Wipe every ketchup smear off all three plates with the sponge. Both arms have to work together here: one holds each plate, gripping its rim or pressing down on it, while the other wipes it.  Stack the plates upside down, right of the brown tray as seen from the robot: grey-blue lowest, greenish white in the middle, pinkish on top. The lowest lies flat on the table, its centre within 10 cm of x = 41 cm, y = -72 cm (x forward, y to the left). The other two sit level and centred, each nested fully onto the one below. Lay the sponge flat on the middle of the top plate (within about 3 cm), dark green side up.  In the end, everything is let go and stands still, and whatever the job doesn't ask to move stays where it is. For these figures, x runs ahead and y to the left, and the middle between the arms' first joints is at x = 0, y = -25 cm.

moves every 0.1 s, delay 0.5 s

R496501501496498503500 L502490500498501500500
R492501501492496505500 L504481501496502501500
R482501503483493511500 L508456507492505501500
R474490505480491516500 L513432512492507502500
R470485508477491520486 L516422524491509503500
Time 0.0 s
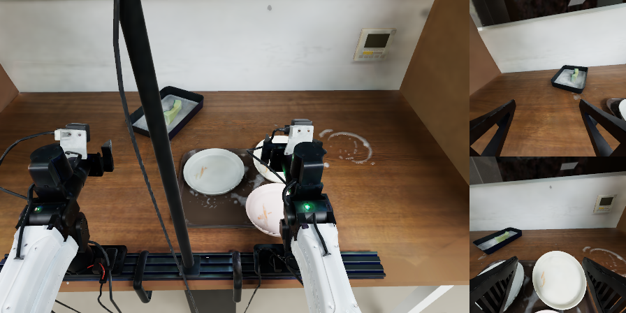C545 R532625395495509599600505505095 L409627394492512599599510507095

R469488510475493522486 L519425532490510504500
R467494512473495522478 L520435543488511505495
R465496514472497521484 L522441550489511505495
R466503515471499519474 L524452557489512504492
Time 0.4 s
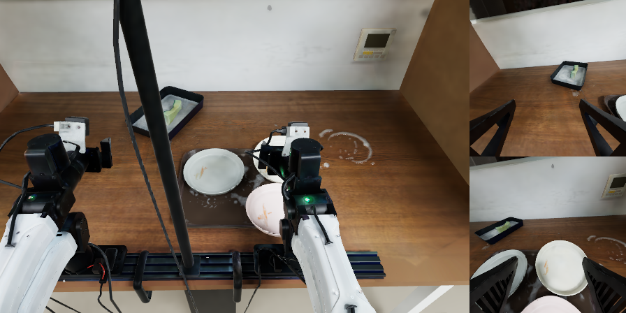C545 R528631395488530594599512509095 L410620395493524597599510504095

R467507515470501518481 L525460561489512504494
R469516514469503515479 L527473565489512504491
R469523513469504512487 L529483567489512504494
R474527509472505509494 L531493566490512504491
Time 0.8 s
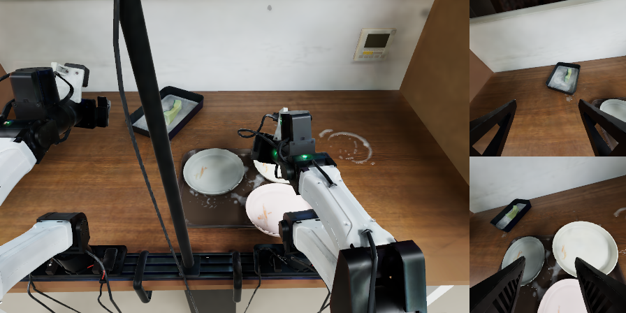C545 R519635397475560576595532507066 L415600408501541591599512494090

R480530506475505506500 L531503565490511503494
R487521504483505504500 L531517561490511503491
R491512505490503502500 L531525558489510503493
R493499508497502502500 L531535551489510503490
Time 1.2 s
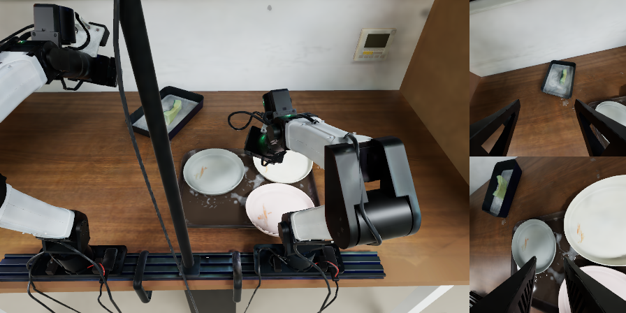C545 R510646399468583545591541490035 L421595430507559580598513482079

R494493510 L530540548490510503494
R495490510502501502500 L528548540489509502500
R495490510502501502500 L527552536489509502500
R495490510502501502500 L525558528489508502500
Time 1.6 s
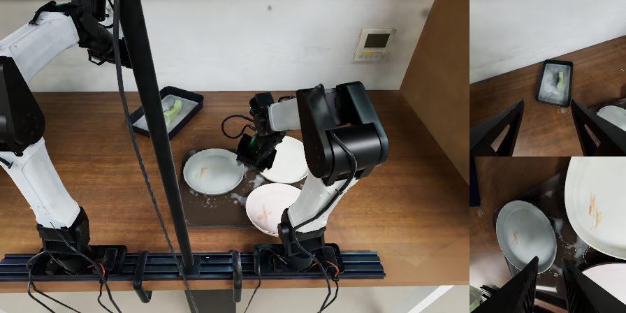C545 R507659397468592522589537475035 L430604453512573567595511471065

R495490510502501502500 L523561523489508502500
R496492508 L519558515489507502500
R497497504 L515554511490506501500
L512537506493505500500
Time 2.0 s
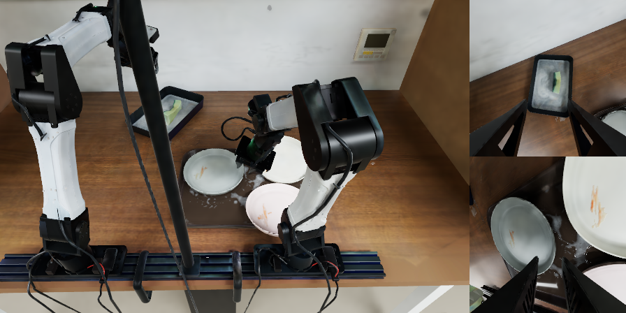C545 R507659397468592522589537474035 L436621465513582555593509464061

L510524504496504500500
L510508504499504499500
L509500504501504499500
L509499504502504499500
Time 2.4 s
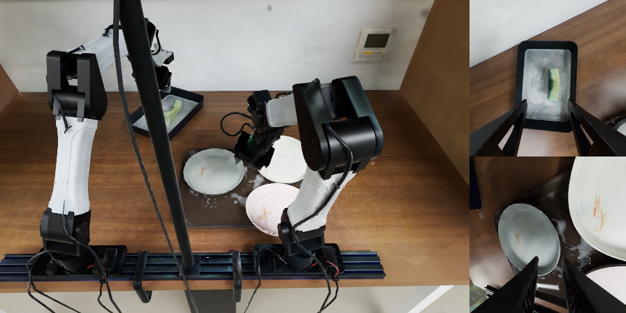C545 R506656400467591524588539474035 L440643470513590541591505459061

L509500503501504499500
L509500503501504499500
L509500503501504499500
L508501502501503499500
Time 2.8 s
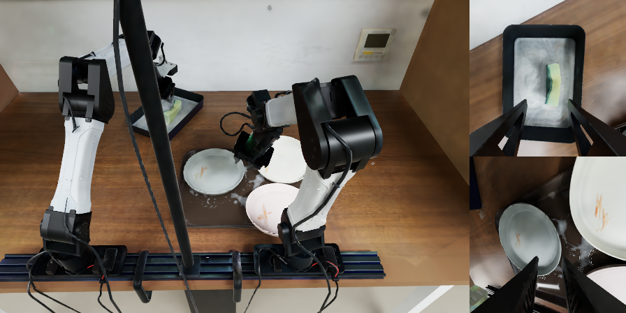C545 R505657400467591523588539474035 L440649470513592537591504459061

L505502501
L502501501
L500501502
L499501502
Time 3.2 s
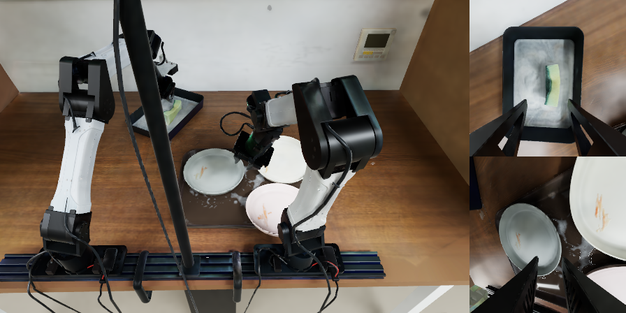C545 R505657400467591523588539474035 L441648471514592537590504457061

hold
L499498501
L499498501
L499498500
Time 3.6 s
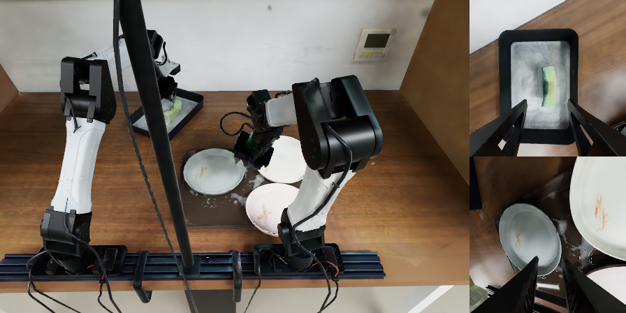C545 R505657400467591523588539474035 L443649471515592537590503456061

hold
hold
hold
hold
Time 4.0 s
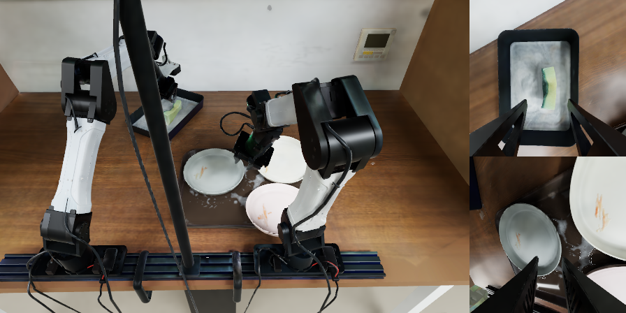C545 R505657400467591523588539474035 L443649471515592537590503456061

R501505498499500500500 L499507499498500501500
R502510497497500499500 L499515499497500501500
R503519494494500499500 L499528498494500502500
R504525492492500498500 L499540496492500502500
R504527491491500498500 L499544494490500502500
R505527490491500498500 L499543493490501502500
R504521492493500499500 L499532495493501502500
R504515493495499499500 L499522496495501502500
R503509495 L500511497497500501500
R503505496 L500505498
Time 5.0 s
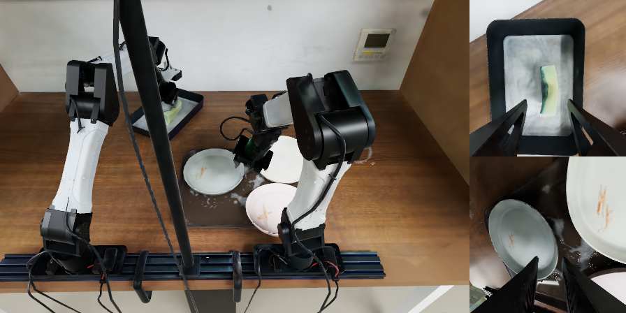C545 R506663398468593516589535471035 L443658471514594532590501455061

R503503497499500500465 L500504497498500501460
R503503497499500500465 L500505497498500501460
R503503497500500501489 L500506496498500501461
R503503497 L499506496497500501477
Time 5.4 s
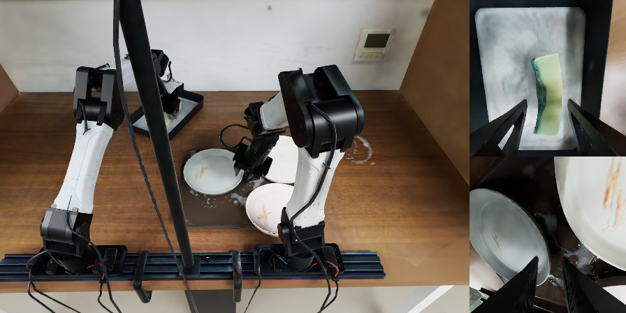C545 R506668397470595510590532469035 L442666470513595527589500455061

R503503497 L499506496498500501484
R502503495 L500505497499500501484
R502503495 L499505496498500501484
R501502495 L499505496
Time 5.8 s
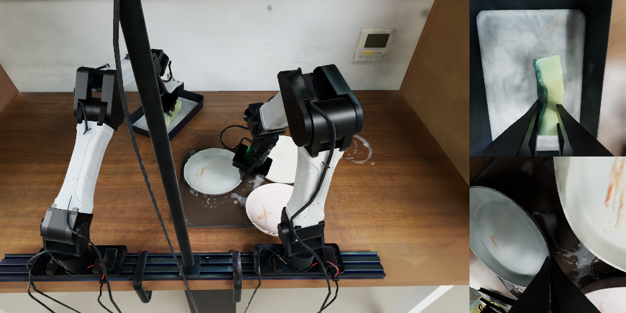C545 R506668397470595510590532470003 L442666470513595527589500455017

R501502495 L500504497
R501502496 L500504498
R501502496 L500503498
R501502496 L500503498
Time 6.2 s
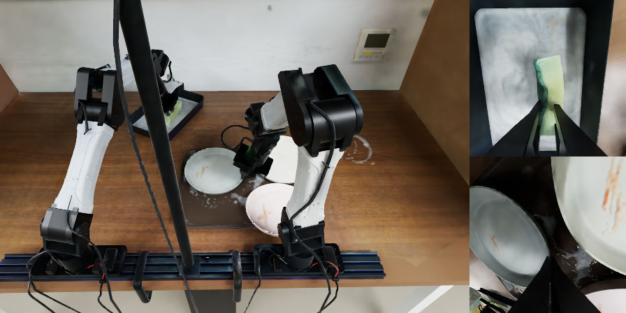C545 R506668397469594511589533470003 L442666470513596527589500455017

R501502496 L500503498
R502502497 L500503498
R501502497 L500503498
R501501498 L500503498
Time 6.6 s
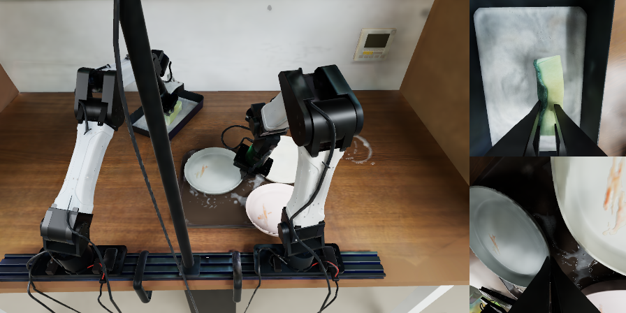C545 R506668397468594511589534470003 L442666470513596526589500455017

R501501498 L500503499
L500503498
L500502499
L500502499
L500502499
L500502499
L500502499
L500502499
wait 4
L500490500502500499490
L500479501504500499490
L501457503509500498490
L501434506513500497490
L503412508518500496490
L504392514523500495490
L516395497528499492490
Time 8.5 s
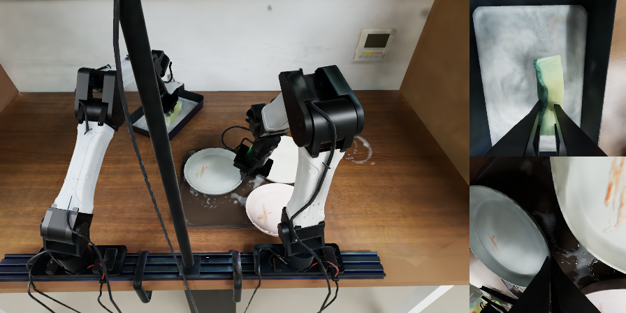C545 R506668397468594511589534470003 L442666469513596526589500455017

L527409478529499490490
L537436453525498489490
L542457444521497488490
L539471441518495488490
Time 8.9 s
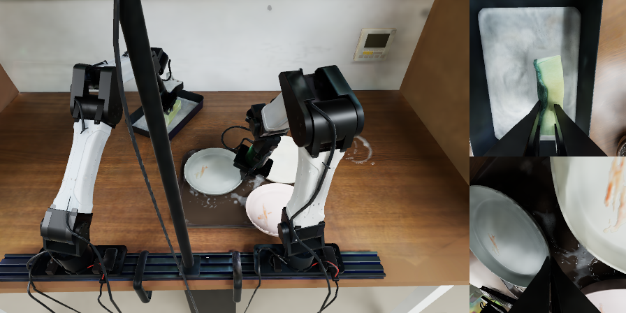C545 R506668397468594511589534470003 L443655468514593533589502455017

L536474443518494488490
L534472446519493487490
L535470448519492486490
L530479456517492487490
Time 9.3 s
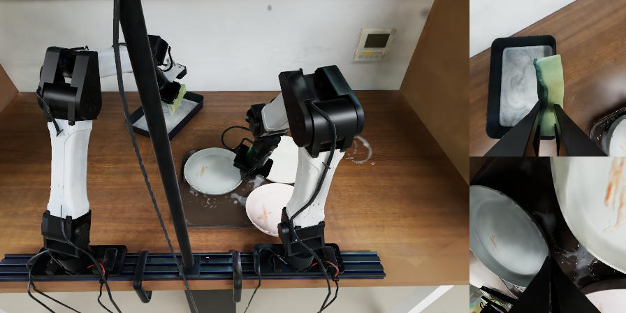C545 R506668397468594511589534470003 L455645455523583550588505453017

L526489463515492489490
L517499475511492492490
L513503482509492493490
L508497495508492493490
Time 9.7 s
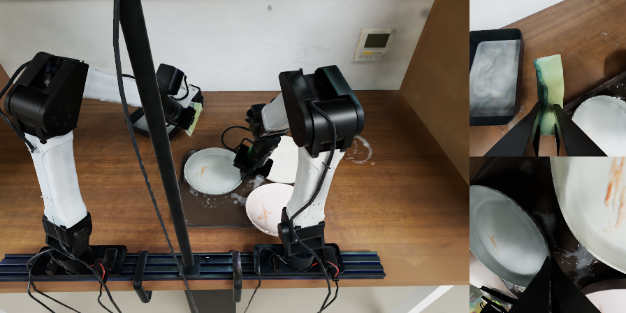C545 R506668397468594511589534470003 L472649430531573561588503453017

L504497499506493495490
L501489505506494495490
L502481509507495494490
L503478510506496494490
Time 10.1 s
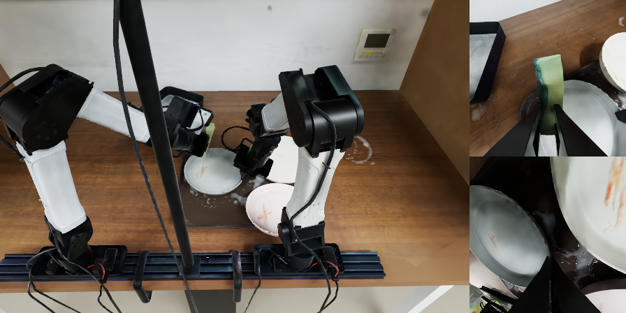C545 R506668397468594511589534470003 L480656418532567566589502454017

L503478510506497494490
L503478510506498495490
L503478510506498495490
L503479509505498495490
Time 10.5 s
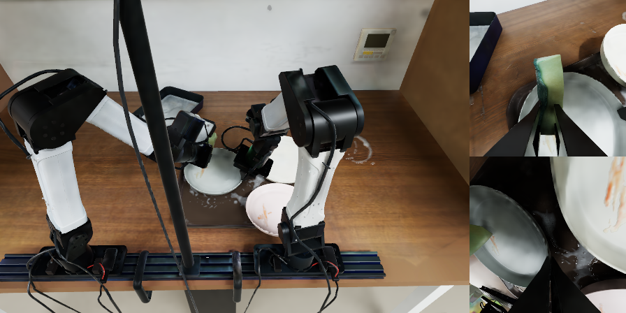C545 R506668397468594511589534470003 L480660416530568567590503457017

L502481507505498496490
L502482507504499496490
L502485505503499497490
L502492503
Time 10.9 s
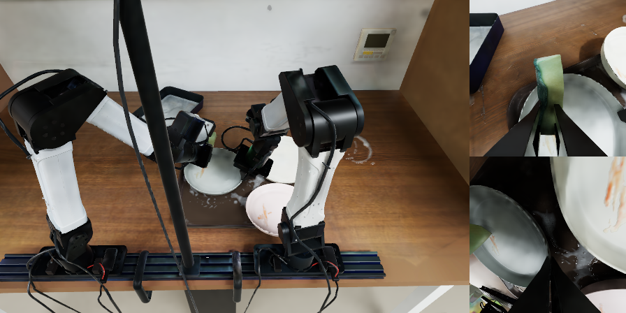C545 R506668397468594511589534470003 L480659416530566568591502458017

L502496503
L501497503
L501497502
L502497502
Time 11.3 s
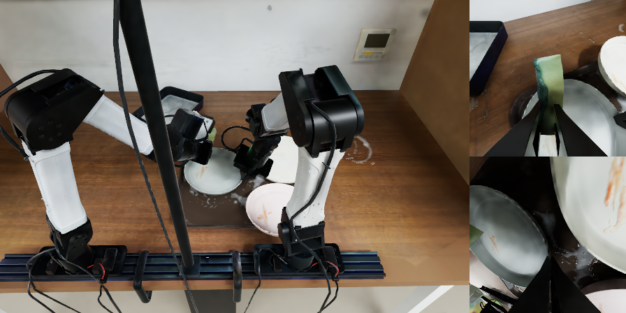C545 R506668397468594511589534470003 L480656417531563571591501459017

L502497501
L501498501
hold
hold
hold
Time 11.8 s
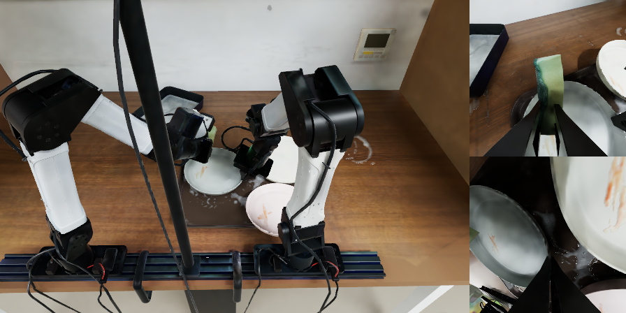C545 R506668397468594511589534470003 L480655418531563571591501459017

L501505498
L502510496500501500490
L502521493500502500490
L501536487499503502490
L494549477495504505490
L488553470493504507490
L485540468494504506490
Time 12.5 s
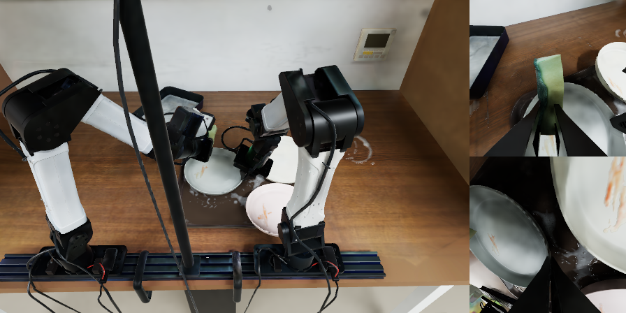C545 R506668397468594511589534470003 L481653419532561572591500459017

L485532466495504505490
L484526463495504505490
L482522461495504505490
L479523459495504506490
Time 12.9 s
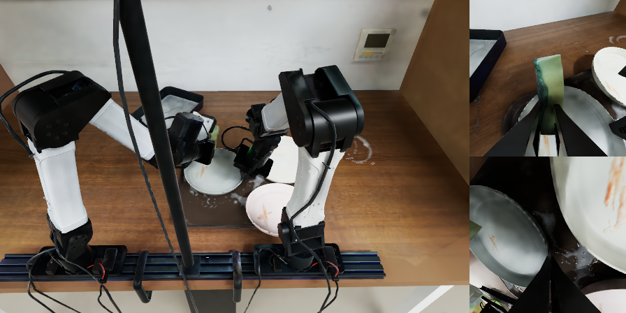C545 R506668397468594511589534470003 L482658417535558574591498458017

L476523460495503506490
L474523460495503506490
L473523461495503506490
L478523470495502506490
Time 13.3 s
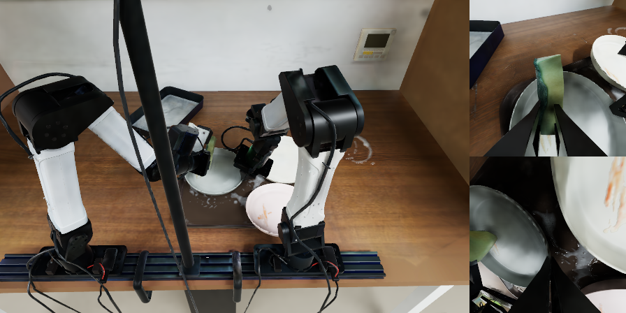C545 R506668397468594511589534470003 L480660410537557573590498456017

L483522479495501507490
L487521485495501506490
L487521486495501506490
L487521486495501506490
